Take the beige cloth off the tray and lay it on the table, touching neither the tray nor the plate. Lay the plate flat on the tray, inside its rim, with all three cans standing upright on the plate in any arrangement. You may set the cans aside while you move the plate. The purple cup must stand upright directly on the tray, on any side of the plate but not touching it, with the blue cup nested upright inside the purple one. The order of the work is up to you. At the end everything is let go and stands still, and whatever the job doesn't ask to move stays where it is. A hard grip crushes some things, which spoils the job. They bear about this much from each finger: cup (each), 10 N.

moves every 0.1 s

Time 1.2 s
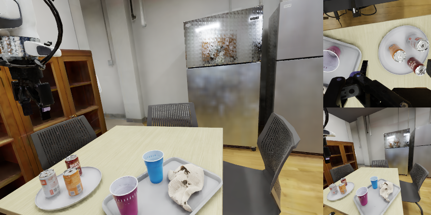C515 R402530367490599501411490545086e405448246

R507506506499502499460
R515511512498504498460
R530522524496509496460
R544531533495512494463
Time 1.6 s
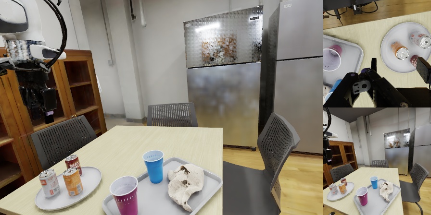C515 R406533370491600501413492549058e405446250

R555538542493515493473
R559542548491517493483
R560542552490517493493
R559543554490517492500
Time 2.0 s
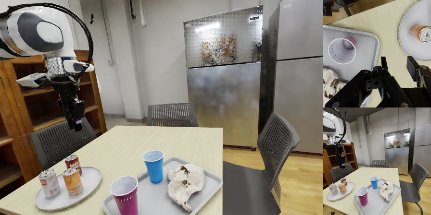C515 R424545381498600496422501562035e407441269

R559543556490517492500
R558544557491518492500
R558544557491518493500
R559544557492518493500
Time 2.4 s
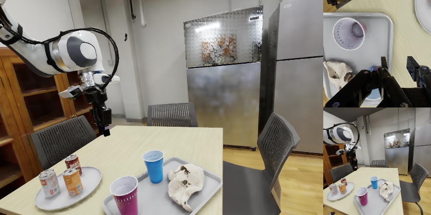C515 R441558394504599487434512574035e416440295

R560544557492518493500
R561545558492518493500
R559543555492517493500
R558542552491517493500
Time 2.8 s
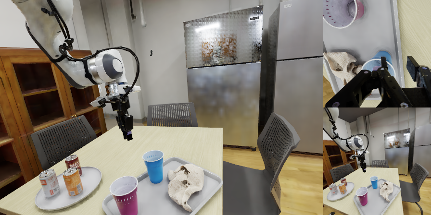C515 R458571408508598481448521583035e427448317

R550535544492515493500
R543528538492513494500
R533519529493510495500
R525512523494508496500
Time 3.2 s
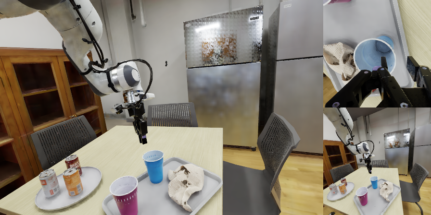C515 R470581417509596475459527587035e435458331

R516504515496505496500
R510499509497503497500
R506496504497502497500
R505495501497502497500
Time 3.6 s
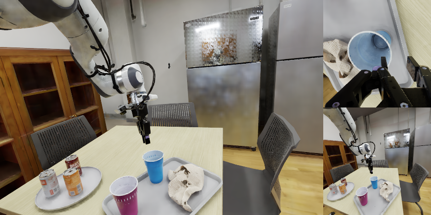C515 R472583421509596474461528588035e436462335

R505495500497501497500
R505496499497501497500
R504497500497501498500
R502499500
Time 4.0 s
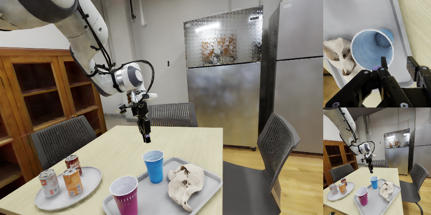C515 R473582420511595471463531588035e436462335

hold
hold
hold
hold
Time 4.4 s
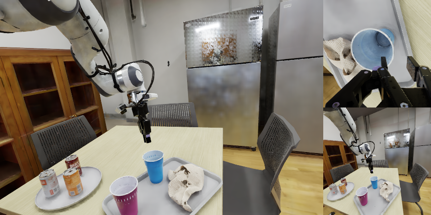C515 R473582420511595471463531587035e436463336

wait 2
R501506497
R502514495
R503525492
R504534490
R503536491
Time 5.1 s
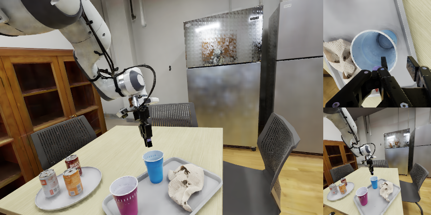C515 R474588418511594469463533587035e437464337

R503535492
R502526494503500500500
R501519495504500500500
R501511497504500500500
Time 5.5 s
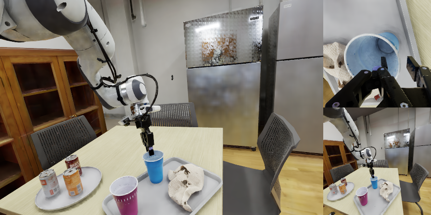C515 R475596416511594469463533587035e438467339

R500505498503499500500
R500503499503499501500
R499502500503500501500
R499502500503500501472
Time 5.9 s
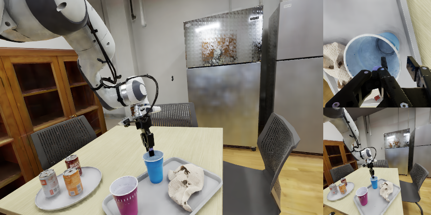C515 R475596416511594469463533587033e438467339

R499502500503500501472
R499501498502500501475
R499500497502500501485
R500498495498500499495
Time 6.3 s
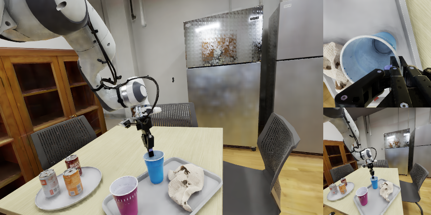C515 R476597416511595471463531588006e438467339

R500497493494500498500
R501496491492500497500
R503494489491500496500
R504493490491500496500
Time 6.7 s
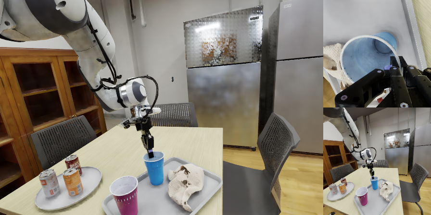C515 R476597413512593466463536586006e438467339

R506491491492500496500
R505492495494500496500
R504493498495500497500
R503494499496500497500
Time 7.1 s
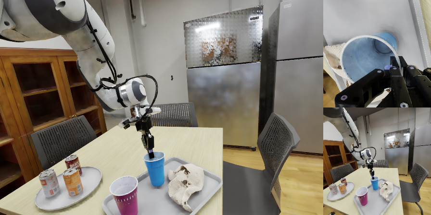C515 R477596411513592463463539584006e438467339

R502494500497500498500
R502495501497501498500
R502495501497501498500
R502496501497500498500
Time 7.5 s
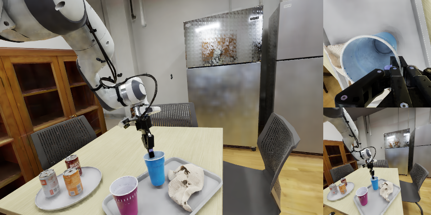C515 R477595411514591462464541584006e437467339

R501498502
hold
R501503501
R501504501
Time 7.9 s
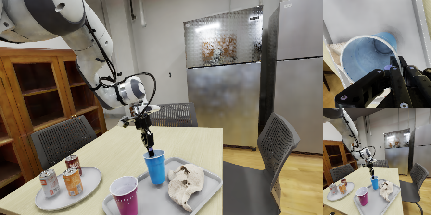C515 R477594411515591461464542583006e437467340

R501503500
hold
hold
hold
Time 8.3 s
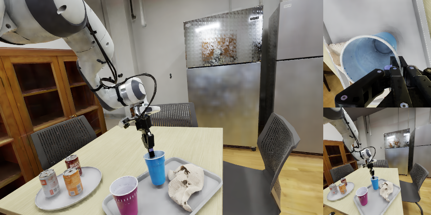C515 R477595411515590460464543583006e437467340

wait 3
R500492499501500501500
R501485497502500501500
R501472497503500502500
R500461495504500502500
R498446494505500503500
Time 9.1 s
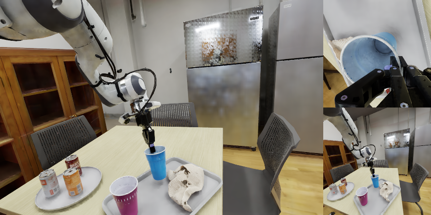C515 R479589413516591463466541585006e436465338

R495436492505499505500
R492430489505499506500
R489428487506499507500
R481435475506499507500
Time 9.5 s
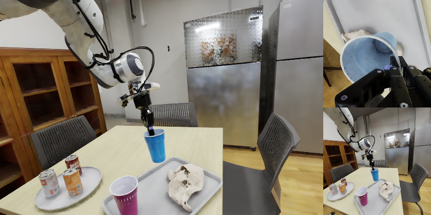C515 R480568413516593467466536587006e433456329

R473442464505499507500
R464461449504498506500
R457477438503498505500
R454491431502498505500
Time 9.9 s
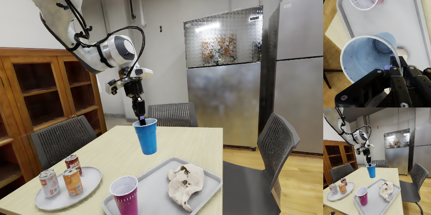C515 R472555402513594469465534587006e427447315

R453499428502499504500
R455502433504499503500
R457503437505500503500
R462505446505500502500
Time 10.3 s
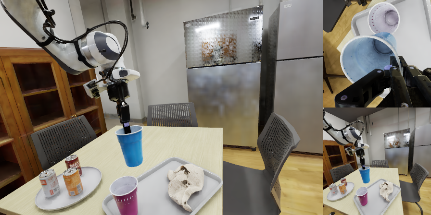C515 R461555384512594467462535586006e421441301

R466506454505501502500
R475510468505501502500
R482514480505501502500
R488512490505501502500
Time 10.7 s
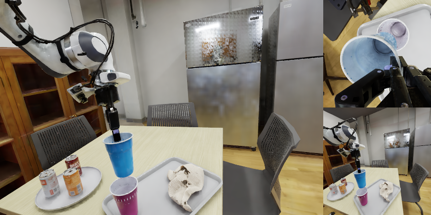C515 R455557375513594468462534586006e417439292

R491509495504502502500
R492506498504502502500
R492504499504502502500
R493504500504501502500
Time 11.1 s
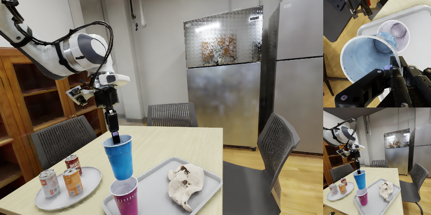C515 R455558375512594469462534586006e416439291

R493504499504501502500
R494503498503501502500
R496501498
R498499499
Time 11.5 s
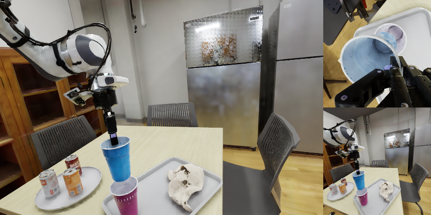C515 R453559375511595471463531588006e416439290

hold
hold
hold
hold
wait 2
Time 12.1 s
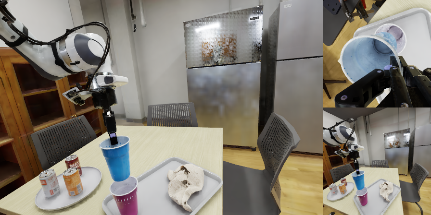C515 R453558374511595472463530588006e415439289

R501511501
R501521501
R502534501500499500500
R503544502500500499500
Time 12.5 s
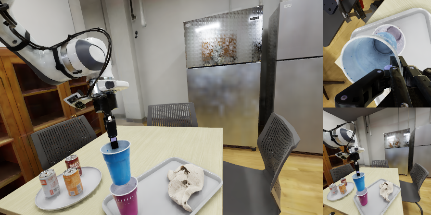C515 R453563375510596473463529588006e416439291

R504545502
R505543502500500498500
R506535502
R506528502500500497500
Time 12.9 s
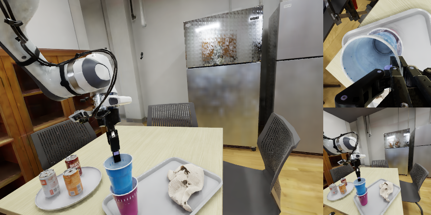C515 R452575375509596474462527588006e419440297

R506522502499500497500
R505520501499500497500
R505520501499500496500
R505520501499500496500
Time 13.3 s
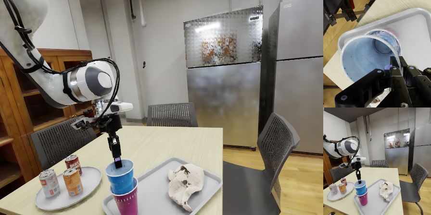C515 R452581375509596474462527589006e421441301

R505520501499500497500
R505519501499500497500
R506517501499500497500
R506516500499500497500
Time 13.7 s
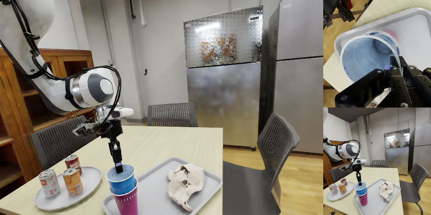C515 R452585375509596474462527589006e422442304

R506512500499500497500
R506508500499500497500
R506505500499500497500
R506503501499500497500
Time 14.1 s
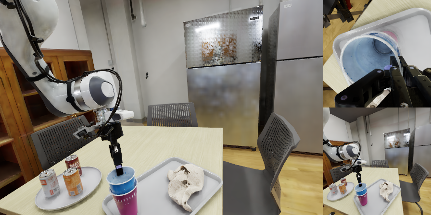C515 R452587375509596474463527589006e423443306

R506502501499500497523
R506502501499500497523
R505502501500500497520
R504502501500500498510
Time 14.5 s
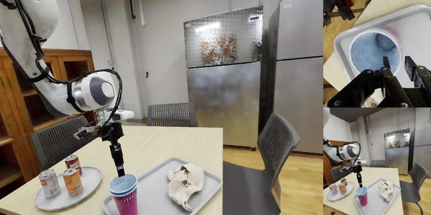C515 R454587375511596474463529588029e423443306

R502502501
hold
hold
R499499502
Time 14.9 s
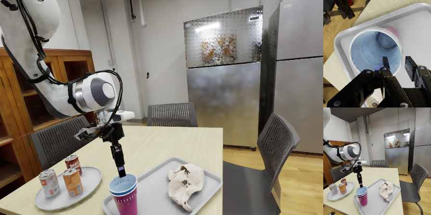C515 R454588375511596474464529589030e423443307

R499499502
hold
hold
hold
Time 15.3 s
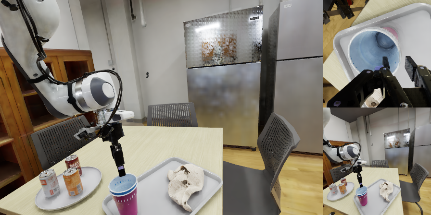C515 R454588375512596474463529589030e423443307

hold
R498491502
R497481504
R504469506500496501518
R511458505500493503518
R529467499502485505514
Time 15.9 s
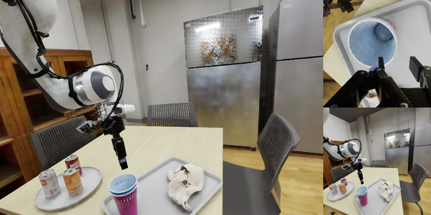C515 R457582379514596476460528587045e423442305

R544481492503479508505
R553495486503476509500
R556504485505474510500
R553509487505474510500
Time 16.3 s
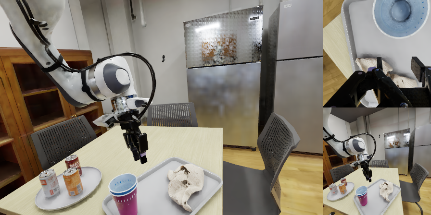C515 R474579376513597482440522576048e425442302

R550511489505474510500
R546512491505475509500
R545511494506476509500
R546510496506477508500
